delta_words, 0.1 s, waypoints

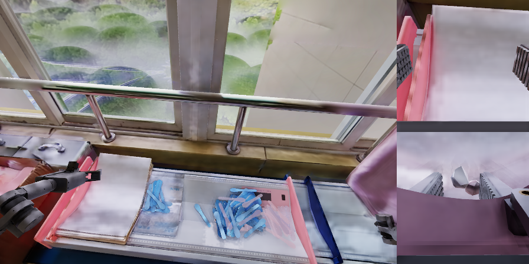R 921 883 349, 72 55 42, -50 1 86, 32. L -419 647 439, 3 69 72, 100 1 -4, 81. Base. Camera 809, 2 69 72, 100 -3 0

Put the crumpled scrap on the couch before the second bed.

R down 2 tipaway 0 open 1 L down 1 tipaway 0 B500500500
